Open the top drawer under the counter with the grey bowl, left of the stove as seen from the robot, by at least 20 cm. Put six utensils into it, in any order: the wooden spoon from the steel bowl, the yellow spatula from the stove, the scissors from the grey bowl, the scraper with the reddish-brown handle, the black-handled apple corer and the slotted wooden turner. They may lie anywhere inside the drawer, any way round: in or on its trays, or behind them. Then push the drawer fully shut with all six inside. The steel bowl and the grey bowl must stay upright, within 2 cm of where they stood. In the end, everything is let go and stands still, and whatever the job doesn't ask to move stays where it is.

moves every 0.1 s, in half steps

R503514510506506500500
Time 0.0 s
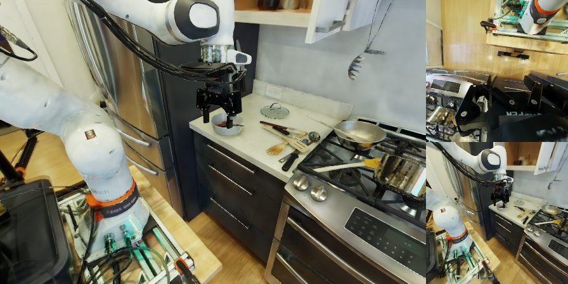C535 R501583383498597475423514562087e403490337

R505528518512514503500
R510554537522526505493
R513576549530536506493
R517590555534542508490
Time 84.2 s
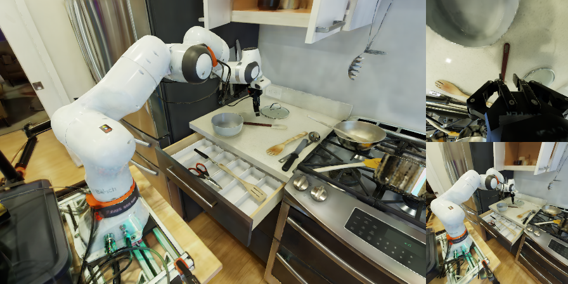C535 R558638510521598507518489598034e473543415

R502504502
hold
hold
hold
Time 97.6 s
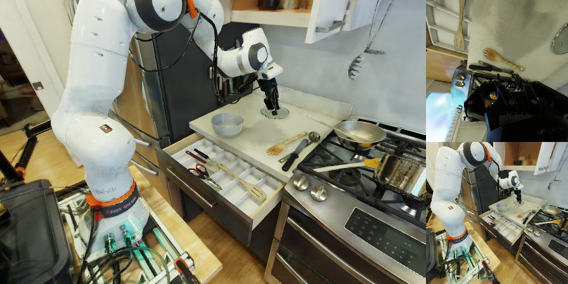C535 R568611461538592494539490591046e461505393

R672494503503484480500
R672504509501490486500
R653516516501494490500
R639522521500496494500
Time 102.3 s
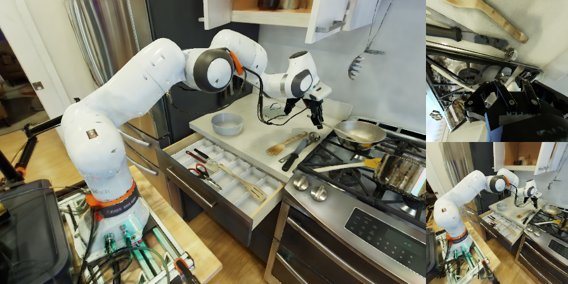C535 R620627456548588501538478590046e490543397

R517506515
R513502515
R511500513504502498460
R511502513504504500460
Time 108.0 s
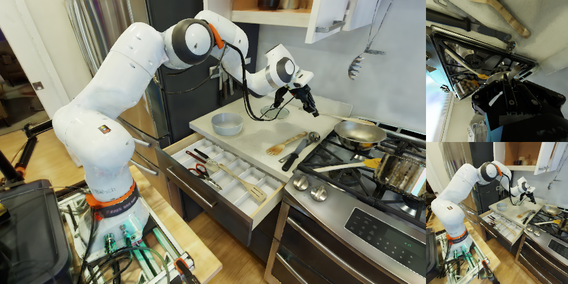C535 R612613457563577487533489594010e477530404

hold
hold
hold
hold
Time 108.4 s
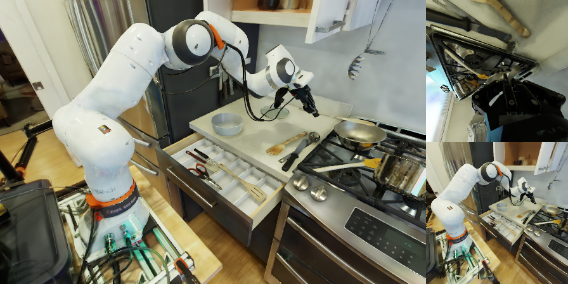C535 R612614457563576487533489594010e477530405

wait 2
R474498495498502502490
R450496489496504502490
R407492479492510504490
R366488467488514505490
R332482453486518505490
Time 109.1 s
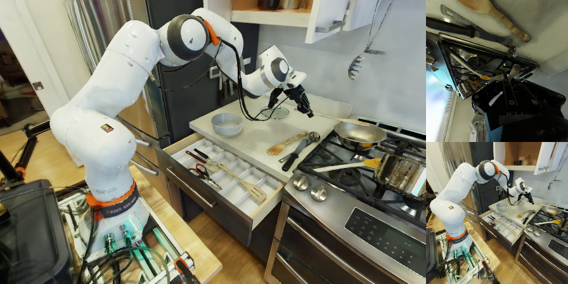C535 R605615458563576483535492593010e472527406

R313476444486518507490
R305476434487520509490
R304478427487520509490
R306482424487520509490
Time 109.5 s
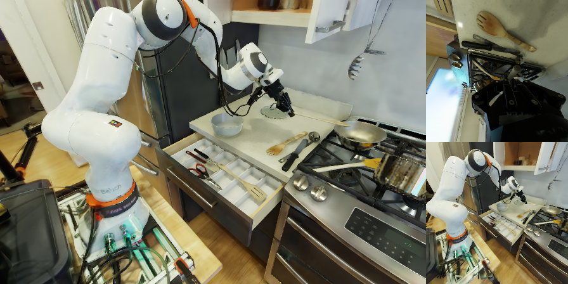C535 R585612455561575473542498591010e459516407

R308486426487518509490
R308494428489518509490
R311500430489518509490
R315510430490518507490
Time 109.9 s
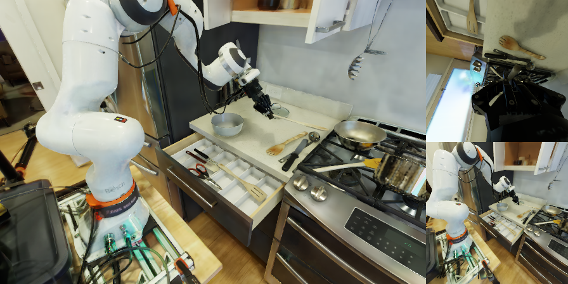C535 R561612450556574463550505586010e447506403

R319516432488518507490
R323528435488518507490
R327536439488518507490
R333548443488518507490
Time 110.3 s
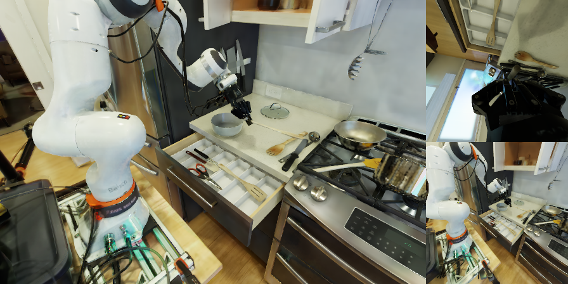C535 R535617444551571452558513581010e439501400

R339558445488518507490
R349576448488520507490
R358590450487522509490
R382610456492518508490
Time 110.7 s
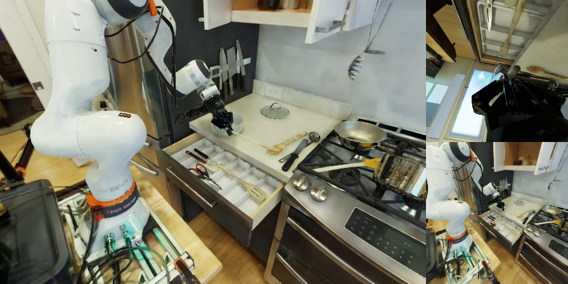C535 R517626440547570445562518576010e435501401

R404626461494514506490
R432642466496510502490
R451654473498508502490
R471658478500506502490
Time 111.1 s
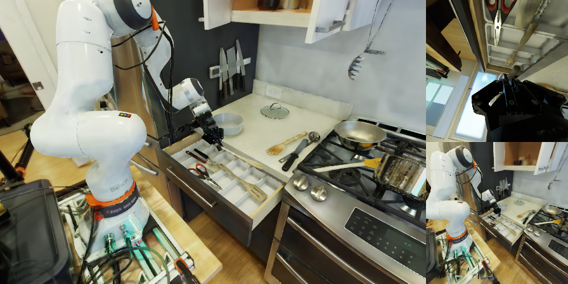C535 R504648437544568441565521573010e433511412

R485658483502506502490
R495638490502506502490
R500620494502508502490
R502596498502506502490
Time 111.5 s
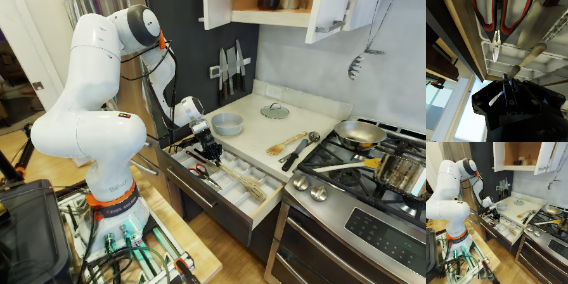C535 R503668435543568441565522573010e434523422

R502578500502506500490
R502560500502506500490
R500548500504506500490
R498536498504506502490
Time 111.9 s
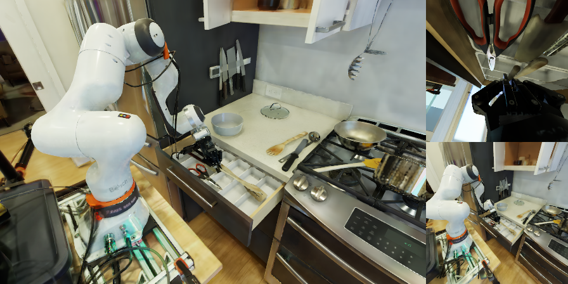C535 R503677436544568441565522573010e435531426

R498528496504506502490
R496518494504506502490
R496510494504506502490
R496506494504506502490
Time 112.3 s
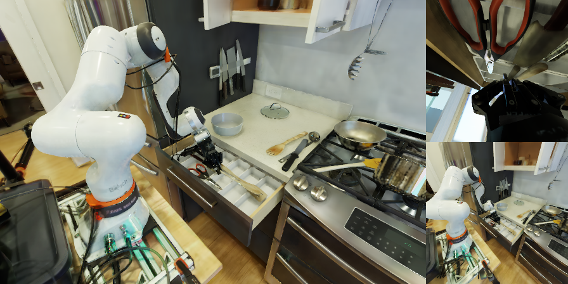C535 R504680436544568441565522573010e435534428

R494502494504506502490
R494502494504506502490
R494502492502508502490
R496500492502506502490
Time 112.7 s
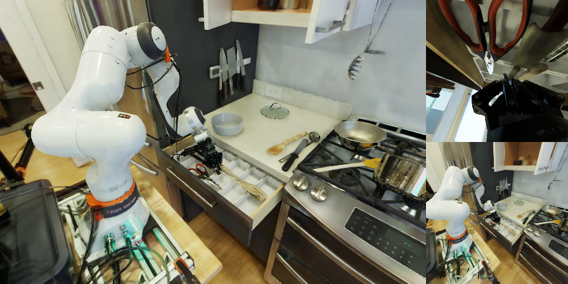C535 R503680436543568441566521572010e435534428

R498500494
R498498496
R498498496
R498498498
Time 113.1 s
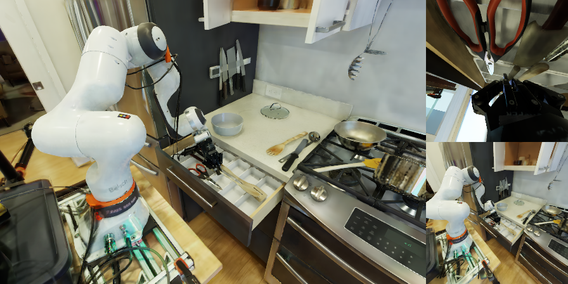C535 R503681435541569440567521571010e436534428

R498498498
R498498498
R498498498
R498498498
R498498498
R498496498
R500496498
R500496500
R500496500
R500496500
R500496500
R500496500
R500496500
R500496500
hold
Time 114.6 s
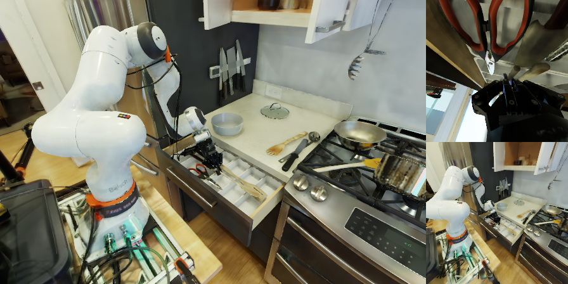C535 R503680435541569440567522571010e436533427

hold
hold
hold
hold
R500500500500500500515
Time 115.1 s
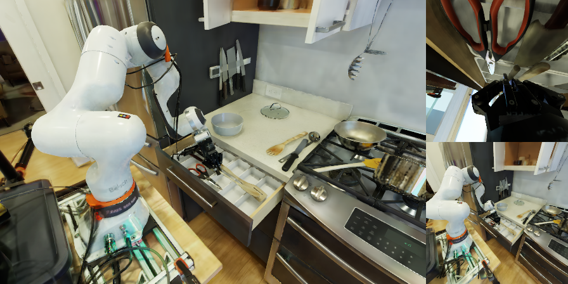C535 R503680435541569440567522571010e436533427

R500500500500500500515
R500500500500500500515
R500500500500500500506
hold
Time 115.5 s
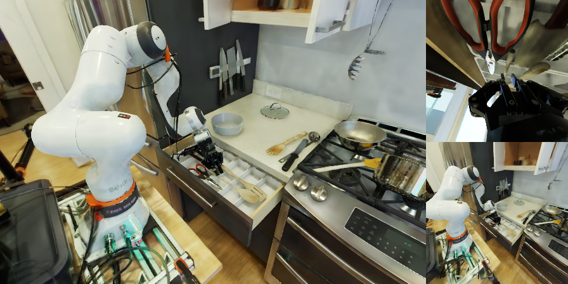C535 R503680435541569440567522571025e435533427

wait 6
R500474504
R498448506
R506404498504494502500
R511368489506490504500
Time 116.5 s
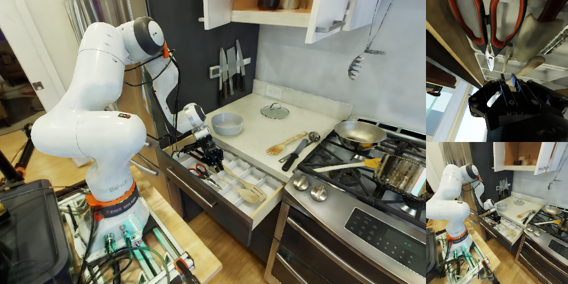C535 R504674436542570442566521572025e435528424

R536350472508482506500
R556344459512476509500
R585366452515474511500
R605390449517472513500
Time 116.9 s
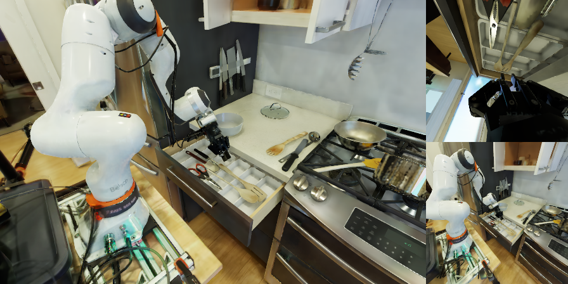C535 R512656433545573449559519579025e435513414

R625422453517472513506
R638446457515472511506
R650462462516474509506
R656472466514474507500
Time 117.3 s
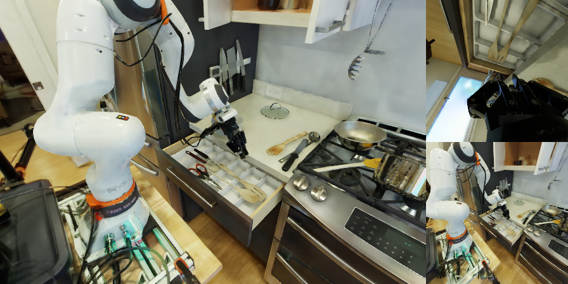C535 R530646426545581462547515587031e443504402

R662474471512474507500
R668474475512472505500
R675472479510472503500
R677478481510474505500
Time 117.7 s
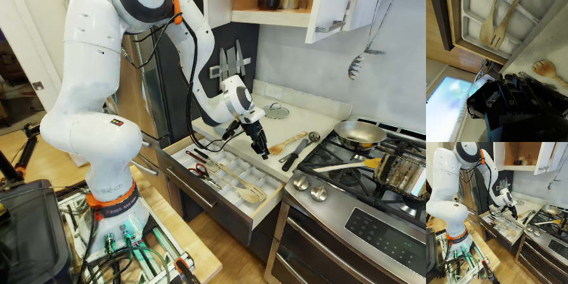C535 R552641419545586474536509593033e454504397

R675484483510474505500
R677492485510474507500
R677496483510474507505
R679500483510476507505
